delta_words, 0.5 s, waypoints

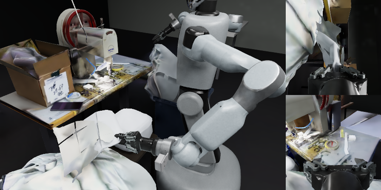R 77 446 1623, -81 59 -5, -5 3 100, 101. L -117 571 645, -92 9 38, -8 -100 2, 18. Camera 658, 0 50 87, 100 0 0

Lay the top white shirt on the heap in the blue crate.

L left 32 down 16 near 124 ccw 14 tipright 1 close 18
